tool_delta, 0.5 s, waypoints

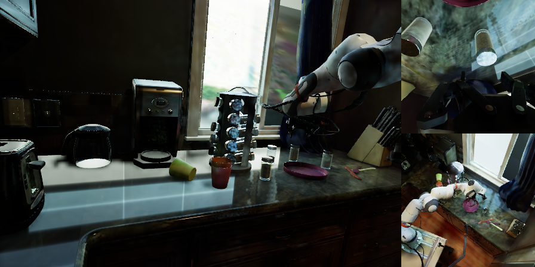R 532 215 1168, 19 86 46, -93 1 37, 68. Camera 349, 1 19 98, 100 -7 0

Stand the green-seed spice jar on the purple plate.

R532510551500501500501
